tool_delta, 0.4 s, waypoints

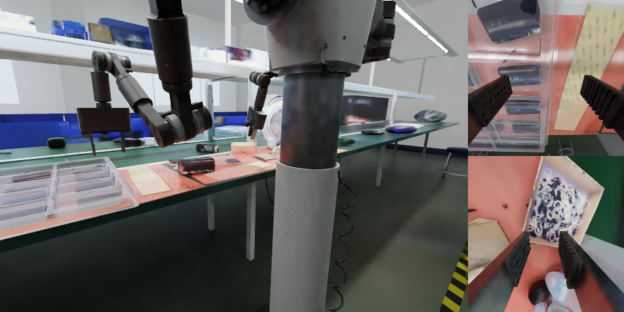R 94 142 1171, -19 95 24, -30 -29 91, 31. L -421 139 733, 1 100 0, 78 0 63, 80. Camera 237, 0 21 98, 100 0 0

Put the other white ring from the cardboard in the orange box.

R478472490502496513501 L500500500500500500500
